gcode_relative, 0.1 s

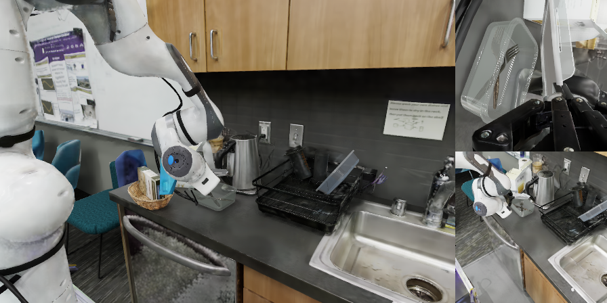R 556 59 160, 80 43 -43, 37 22 90, 4. Camera -126 -474 491, 81 51 -28, 52 -85 -1

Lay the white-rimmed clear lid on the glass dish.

G91 G1 X0.0 Y0.0 Z0.0 A0.0 B0.0 C0.0 S0.0
